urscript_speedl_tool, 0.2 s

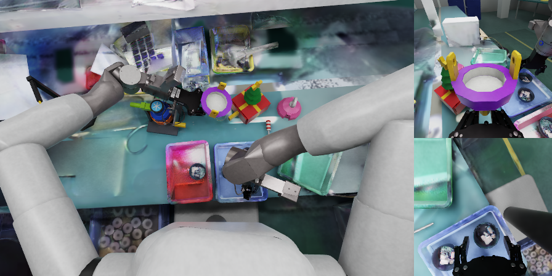R 129 785 50, 23 97 -11, -43 0 -90, 69. L -12 677 287, 90 36 -25, -27 0 -96, 20. Camera 855, -3 96 27, 100 4 0

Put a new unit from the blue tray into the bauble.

speedl(in_tool([-0.004, -0.008, 0.019, 0.03, 0.01, 0.00]), a=5) # right
rq_move(0) # right
speedl(in_tool([0.000, 0.000, 0.000, 0.00, 0.00, 0.00]), a=5) # left
rq_move(255) # left
